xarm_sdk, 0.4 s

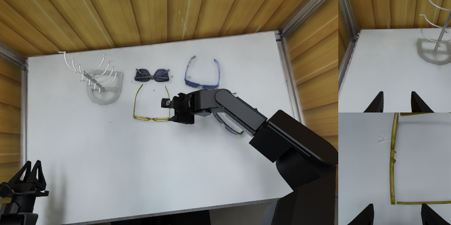R 391 -122 87, -1 59 -80, 99 -12 -10, 46. L 260 320 198, 94 -4 -34, -4 -100 0, 26. Camera 268 -98 833, 17 -2 -99, -11 -99 0
right.set_servo_cartesian([390.8, -121.5, 86.8, -172.9, -35.9, 78.7])
right.set_gripper_position(390)
left.set_servo_cartesian([260.1, 320.2, 198.4, 179.6, -70.2, -1.9])
left.set_gripper_position(225)

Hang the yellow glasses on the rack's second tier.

right.set_servo_cartesian([385.7, -94.2, 53.9, -171.6, -35.9, 79.0])
right.set_gripper_position(394)
left.set_servo_cartesian([260.0, 320.2, 198.3, 179.6, -70.2, -2.0])
left.set_gripper_position(234)
